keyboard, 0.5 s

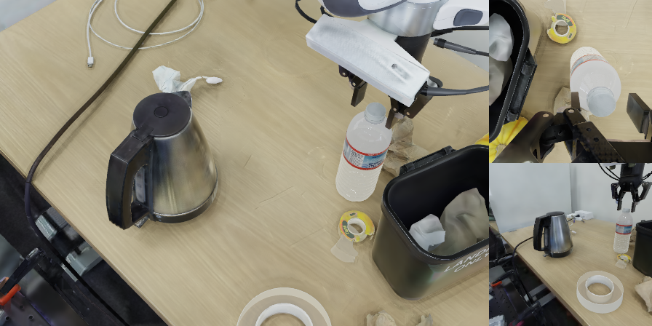R 176 598 514, -1 100 0, -74 -1 68, 52. Camera 792, 0 82 58, 100 0 0

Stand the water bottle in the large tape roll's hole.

> r4 x52
